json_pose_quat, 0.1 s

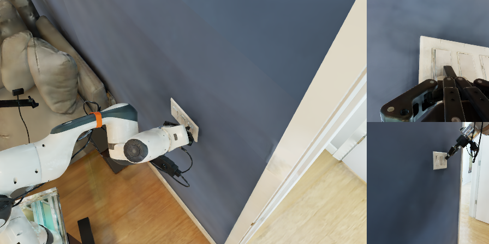R 673 107 416, 61 39 -69, -54 84 0, 0. Camera 449 -453 1515, 18 47 -87, 94 -35 0
{"arm": {"position": [0.673, 0.107, 0.416], "rotation": [0.375, -0.258, 0.883, 0.110], "gripper": 0.000}}

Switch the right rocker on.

{"arm": {"position": [0.675, 0.110, 0.418], "rotation": [0.369, -0.251, 0.889, 0.105]}}
